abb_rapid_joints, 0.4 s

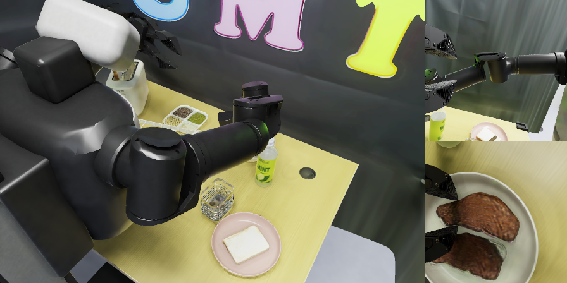R joints 104 -168 -77 -41 8 0 59, 605 -142 22, 16 -5 -99, 81 57 10, 44. L joints -37 32 -14 -107 18 -33 -83, 370 26 477, -14 -96 -24, -24 26 -94, 36. Camera -232 -490 924, 60 40 -69, 55 -84 0
T_ROB_R: MoveAbsJ [104.4,-168.2,-76.8,-40.6,7.6,0.1,58.7], vmax, fine, tool0;
T_ROB_R: g_MoveTo 43.9;
T_ROB_L: MoveAbsJ [-37.2,32.4,-14.1,-106.8,17.8,-33.0,-82.7], vmax, fine, tool0;
T_ROB_L: g_MoveTo 35.5;

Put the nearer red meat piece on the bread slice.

T_ROB_R: MoveAbsJ [103.0,-167.4,-76.9,-42.3,7.2,0.5,59.9], vmax, fine, tool0;
T_ROB_R: g_MoveTo 0.0;
T_ROB_L: g_MoveTo 36.0;
